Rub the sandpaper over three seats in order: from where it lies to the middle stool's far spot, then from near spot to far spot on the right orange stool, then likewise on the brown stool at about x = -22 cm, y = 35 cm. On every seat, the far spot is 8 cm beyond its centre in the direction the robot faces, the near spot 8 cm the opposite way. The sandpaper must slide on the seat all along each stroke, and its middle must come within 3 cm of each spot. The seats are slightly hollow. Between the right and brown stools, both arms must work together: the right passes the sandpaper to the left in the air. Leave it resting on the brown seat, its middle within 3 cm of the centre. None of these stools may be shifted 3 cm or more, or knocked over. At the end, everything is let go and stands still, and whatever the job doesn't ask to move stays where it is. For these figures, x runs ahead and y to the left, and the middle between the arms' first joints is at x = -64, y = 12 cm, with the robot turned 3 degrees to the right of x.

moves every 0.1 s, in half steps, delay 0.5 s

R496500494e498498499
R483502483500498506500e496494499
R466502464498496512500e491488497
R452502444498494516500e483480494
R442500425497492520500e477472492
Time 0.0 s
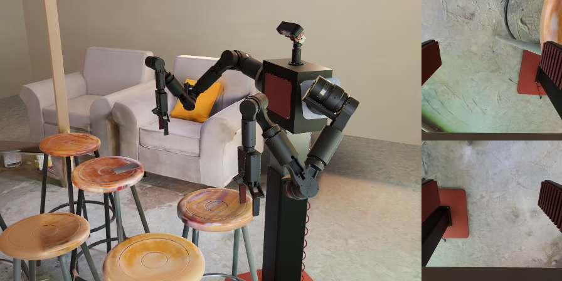C520 R440688790503600501465500594088e472655829 L535686581503600499462502593087e578657571

R437498411494492521500e474466490
R434498401494490523500e471460491
R434498395493490525500e470454493
R438500390492490527500e470450495
R443500389490490526500e469444497
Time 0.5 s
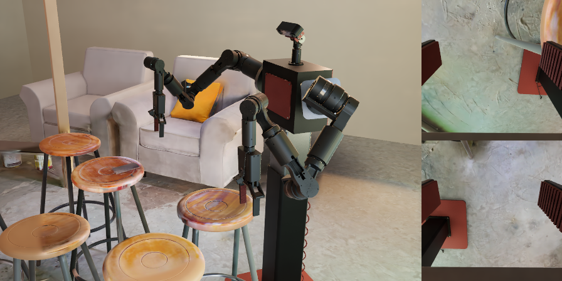C520 R433688780494600499462498593087e469652828 L535686581503600499462502593087e578657571

R447502395488490526500e472442500
R449506407489490524500e473440503
R454508417490490522500e475438505
R457510431489494519500e478438507
R459512444489494517500e481438510
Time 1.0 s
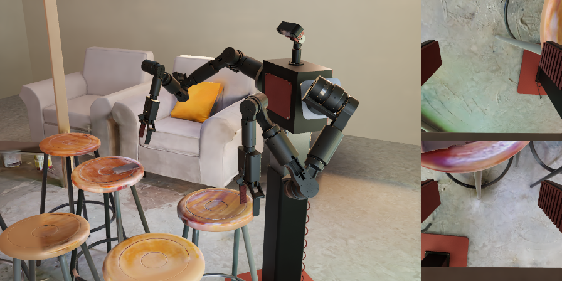C520 R417688753473596490455496589087e462641826 L535686581503600499462502593087e578657571

R459512461490496515500e484440513
R461512473491496514500e488446515
R466512483492496510500e491452514
R469510493493498508500e493458512
R473506498493500506500e496466511
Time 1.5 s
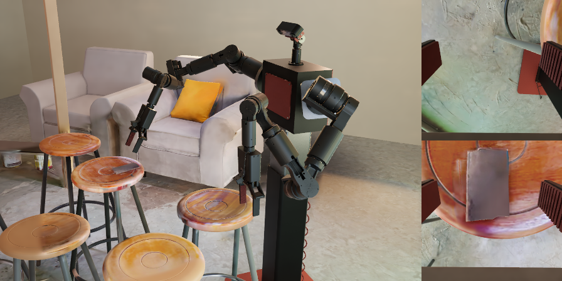C520 R405689729456587477450497586087e456626827 L535686581503600499462502593087e578657571

R478506501496500505500e497474509
R487504501e498486506
R495502502e500496504
hold
hold
